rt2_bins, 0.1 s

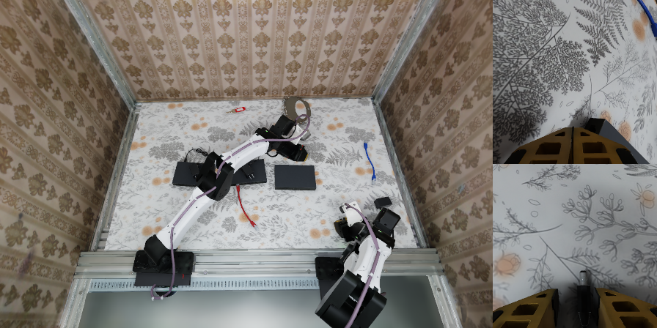R 162 -313 19, 58 26 -78, 41 -91 1, 27. L 418 -193 36, -2 -76 -65, -63 -50 60, 0. Camera -161 -9 975, 50 5 -86, 4 -100 -3

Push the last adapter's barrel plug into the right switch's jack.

0 128 128 128 128 129 128 184 128 128 126 128 128 128 255
